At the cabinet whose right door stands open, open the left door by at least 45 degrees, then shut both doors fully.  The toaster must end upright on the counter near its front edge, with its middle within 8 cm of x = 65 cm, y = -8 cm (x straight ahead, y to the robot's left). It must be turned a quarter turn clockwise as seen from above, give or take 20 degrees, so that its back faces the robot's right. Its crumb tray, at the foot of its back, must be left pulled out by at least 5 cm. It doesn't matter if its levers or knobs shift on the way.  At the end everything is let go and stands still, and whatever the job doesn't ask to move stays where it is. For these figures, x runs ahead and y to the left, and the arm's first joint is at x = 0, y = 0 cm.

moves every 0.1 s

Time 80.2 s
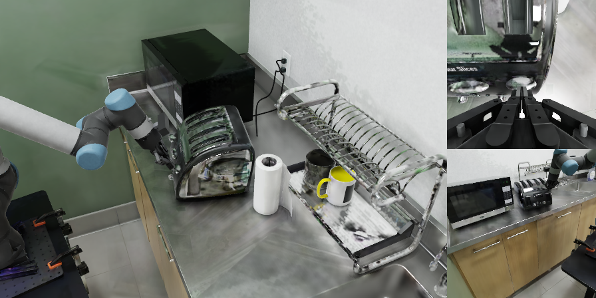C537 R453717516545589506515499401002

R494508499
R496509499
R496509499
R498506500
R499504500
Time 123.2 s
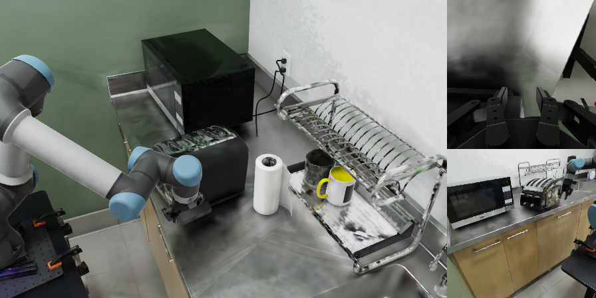C537 R464740480487593533414506449042

R499503500
R499503500
R499503500
R499503501
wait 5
R500503503
R500507505
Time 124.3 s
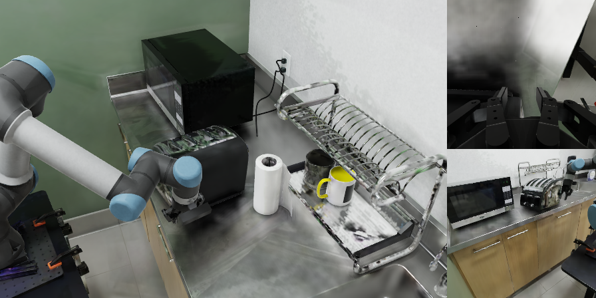C537 R464742481486593533414505449042

R500509507
R500510508
R502506507
R503504506
R503501504
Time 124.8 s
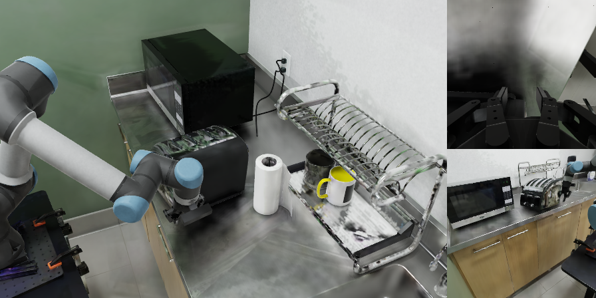C537 R464745484486593533414505449042

R503500503
R504499502
R505499501
R504499502
R504498502
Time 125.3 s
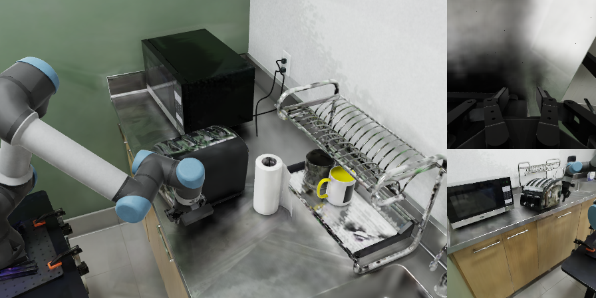C537 R465745484486593533414505449042

R504498501
R505497499
R506497497
R506497496
R507497494
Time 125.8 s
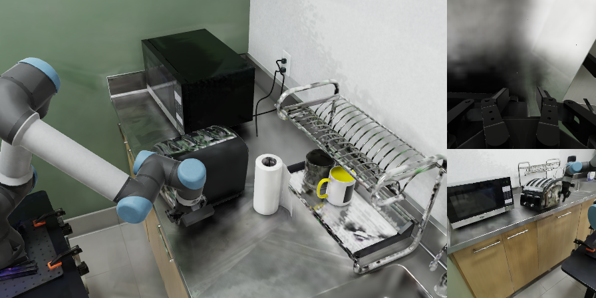C537 R465746484485593533414504449042

R508497493
R509497491
R510497490
R510496489
R511497488
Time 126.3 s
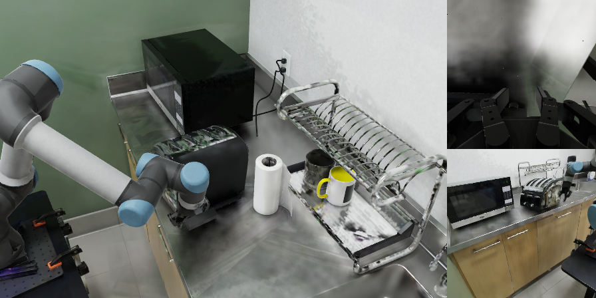C537 R468746480485593533414504449042

R511497488
R511497488
R511496488
R511496488
R511497488
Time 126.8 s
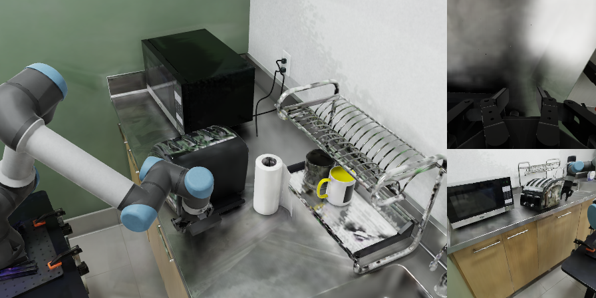C537 R471746475485593533414504449042

R511497488
R511497488
R510496488
R508496492
R505497493
